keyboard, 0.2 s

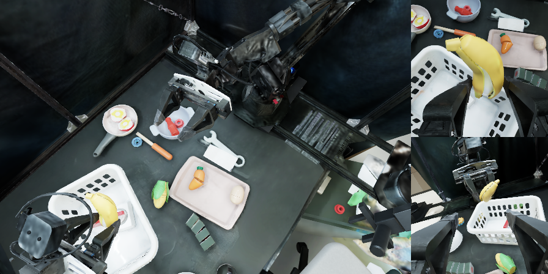R -69 403 189, -62 -1 -78, -76 27 60, 59. L -198 485 21, 38 63 68, 91 -14 -38, 35. Camera 707, 0 92 39, 100 0 0

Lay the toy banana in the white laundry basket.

R> s1 L> a8 f5 s14 k7 q5 j1 x11
